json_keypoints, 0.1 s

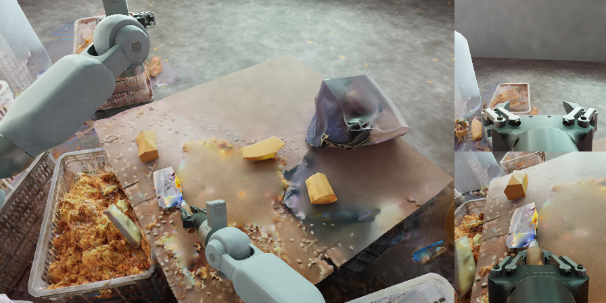R 627 84 33, 57 58 -58, 53 -80 -27, 26. L 907 280 483, 86 41 -29, 43 -90 0, 94. Camera 187 -134 866, 63 13 -76, 20 -98 0
{"right": {"points": [558.3, 14.9, 103.2, 614.4, 102.9, 39.6, 639.1, 65.7, 26.9]}, "left": {"points": [802.8, 230.7, 517.4, 930.9, 228.8, 482.6, 882.1, 331.4, 483.0]}}

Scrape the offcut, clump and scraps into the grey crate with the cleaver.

{"right": {"points": [556.8, 15.4, 101.9, 619.6, 92.8, 34.4, 630.3, 76.8, 28.9]}, "left": {"points": [802.8, 230.5, 517.1, 931.1, 228.5, 482.3, 882.0, 331.6, 482.7]}}
